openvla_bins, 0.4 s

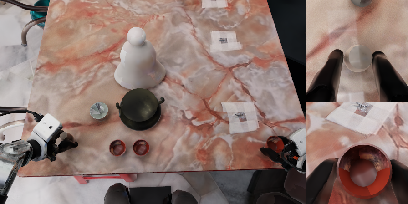R 350 124 702, -41 -31 86, 85 -48 23, 49. L -249 107 693, 36 -6 93, 79 55 -27, 35. Camera 1059, 0 -41 -91

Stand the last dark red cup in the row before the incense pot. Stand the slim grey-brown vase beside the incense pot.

127 124 118 128 128 128 107 130 121 114 127 128 128 59
